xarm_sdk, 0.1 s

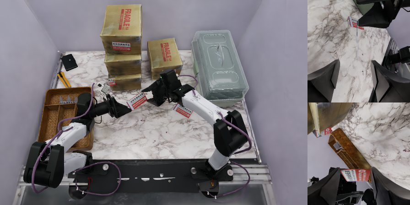R 334 25 156, 41 58 -71, -53 -48 -70, 52. L 261 126 149, 48 -86 -18, -53 -45 72, 54. Camera -133 -19 982, 46 1 -89, 4 -100 1
right.set_servo_cartesian([333.9, 24.8, 156.3, -135.3, 6.3, -41.9])
right.set_gripper_position(536)
left.set_servo_cartesian([260.7, 126.3, 148.6, 103.7, -42.4, 20.1])
left.set_gripper_position(554)

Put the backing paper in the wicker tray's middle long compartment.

right.set_gripper_position(471)
left.set_servo_cartesian([269.9, 122.7, 159.0, 102.4, -43.5, 21.5])
left.set_gripper_position(555)
